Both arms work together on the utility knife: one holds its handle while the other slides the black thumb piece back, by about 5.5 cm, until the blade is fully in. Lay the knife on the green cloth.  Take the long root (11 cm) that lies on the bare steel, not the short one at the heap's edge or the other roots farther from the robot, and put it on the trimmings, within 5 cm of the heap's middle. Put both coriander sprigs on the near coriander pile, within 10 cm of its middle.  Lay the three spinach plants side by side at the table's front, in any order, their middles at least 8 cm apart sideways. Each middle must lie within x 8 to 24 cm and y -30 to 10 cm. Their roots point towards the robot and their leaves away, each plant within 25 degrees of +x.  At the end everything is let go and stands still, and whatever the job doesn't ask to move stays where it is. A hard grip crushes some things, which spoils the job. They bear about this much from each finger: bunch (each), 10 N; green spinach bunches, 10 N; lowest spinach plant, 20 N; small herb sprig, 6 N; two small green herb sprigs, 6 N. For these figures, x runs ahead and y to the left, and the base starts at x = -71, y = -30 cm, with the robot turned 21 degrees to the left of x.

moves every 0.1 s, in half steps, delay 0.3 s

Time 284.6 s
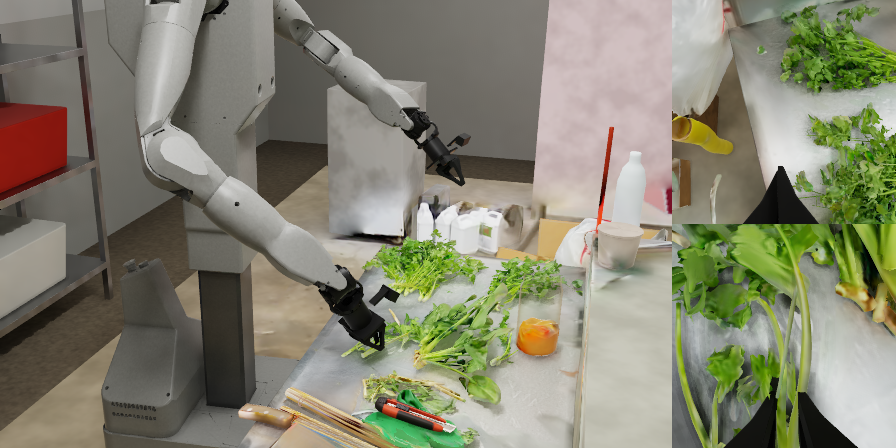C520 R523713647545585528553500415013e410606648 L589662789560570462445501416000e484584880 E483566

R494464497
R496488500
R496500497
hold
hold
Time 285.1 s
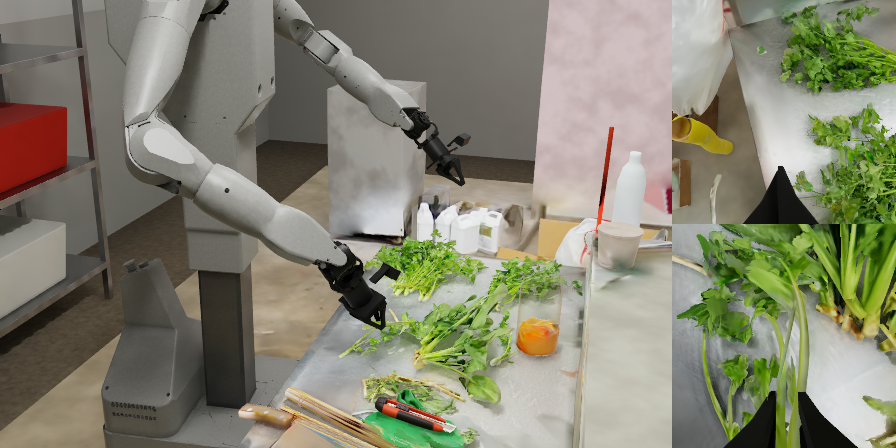C520 R523701645546585528553499415013e404602643 L589662789560570462445501416000e484584880 E483566

R497498504
hold
hold
hold
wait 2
R502484499
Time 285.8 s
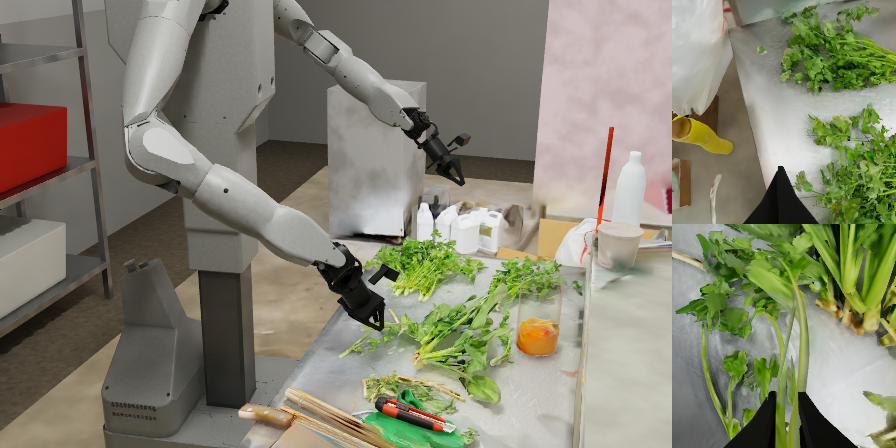C520 R523701645545585528553499415013e404601643 L589662789560570462445501416000e484584880 E483566

R500470500
R500456500
R500448491
R499450489
R496454493
R495474496
R495492496
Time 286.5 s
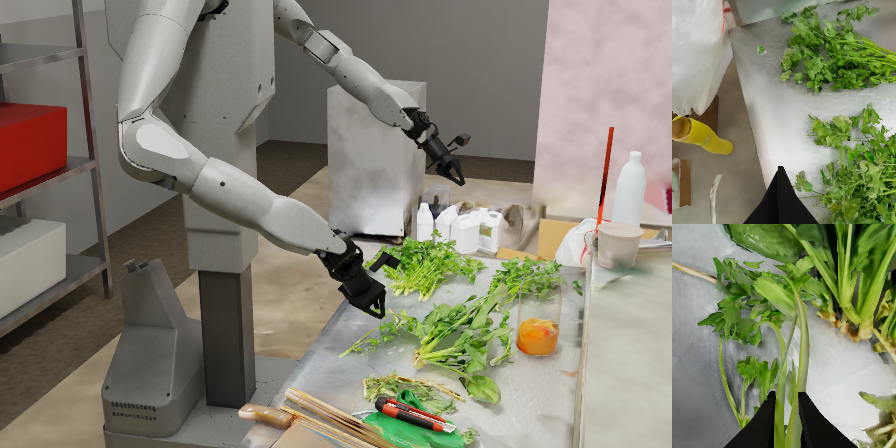C520 R523692646546584528553500415013e401599640 L589662789560570462445501416000e484584880 E483566

R498500496
hold
hold
hold
hold
